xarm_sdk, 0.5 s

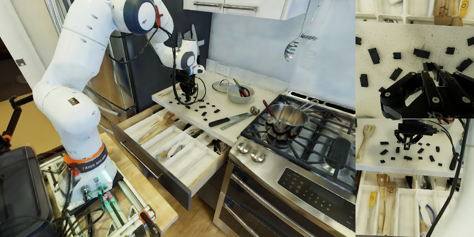R 651 86 61, 1 -1 -100, -3 100 -1, 17. Camera -77 -525 638, 56 55 -62, 69 -72 -1
arm.set_servo_cartesian([651.1, 85.7, 61.0, -179.4, 0.5, -178.5])
arm.set_gripper_position(163)

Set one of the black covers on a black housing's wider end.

arm.set_servo_cartesian([687.0, 130.6, 42.9, -179.9, 0.0, -182.1])
arm.set_gripper_position(2)
